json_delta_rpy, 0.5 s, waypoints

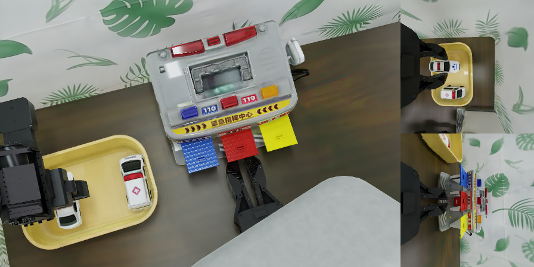R 288 -60 42, 97 -1 -26, -1 -100 0, 8. L 296 257 99, 3 0 -100, -5 -100 0, 39. Camera 165 51 1013, 18 -6 -98, -29 -96 0

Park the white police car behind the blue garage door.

{"right": {"position": {"x": -44.9, "y": 29.7, "z": 4.1}, "rotation": {"roll": -0.1, "pitch": -0.4, "yaw": 6.1}, "grip": 0.72}, "left": {"position": {"x": -9.4, "y": -24.1, "z": 0.1}, "rotation": {"roll": 0.0, "pitch": 0.0, "yaw": 2.1}, "grip": 0.30}}
